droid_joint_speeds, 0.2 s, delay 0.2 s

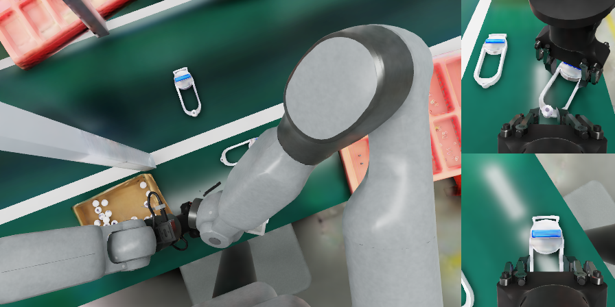R joints 44 79 -115 124 -39 29 -38, 198 -105 15, -9 -15 -98, -87 50 1, 55. L joints -34 -64 118 -120 -70 5 -12, 235 -34 29, 0 -62 -79, -100 0 0, 29. Camera 280 -111 871, 10 -2 -99, -35 -94 -2

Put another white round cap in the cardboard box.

[0.00, 0.00, 0.00, 0.00, 0.00, 0.00, 0.00, 0.85, 0.04, 0.02, -0.03, -0.01, 0.04, 0.05, -0.05, 0.88]
